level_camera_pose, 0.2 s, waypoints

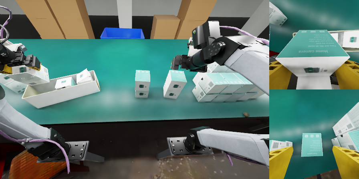R 269 293 405, 13 73 67, 99 -4 -16, 92. L -525 299 366, -11 96 25, 94 2 34, 84. Camera 548, 1 77 64, 100 -2 0
R567573351513573567599496484092 L369575341489596525594502534084

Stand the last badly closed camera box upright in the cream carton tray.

R567573351514573567599496484093 L365579338489599509593507537072
